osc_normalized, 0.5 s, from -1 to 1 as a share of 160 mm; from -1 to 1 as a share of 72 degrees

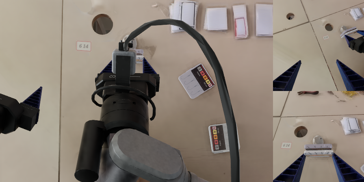R 427 0 57, 75 0 -67, 0 -100 1, 64. L 364 201 193, 56 -19 -81, -34 -94 -1, 87. Camera 320 -14 721, 6 -1 -100, 1 -100 1

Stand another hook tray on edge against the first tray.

[-0.002, 0.002, 0.001, -0.001, 0.007, 0.000, -0.69, 0.000, 0.000, 0.000, 0.000, 0.000, 0.000, -0.69]
